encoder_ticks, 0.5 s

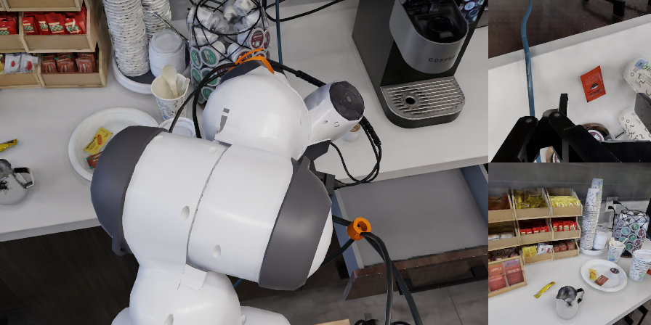R joints -11 -8 -18 -151 43 145 -58, 416 -153 148, 31 32 -89, 7 93 36, 69. Camera -212 -27 1107, 55 -8 -83, -14 -99 0
1928,1958,1840,326,2540,3692,1393,69

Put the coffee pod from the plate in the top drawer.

1979,1957,1947,377,2394,3704,1542,68
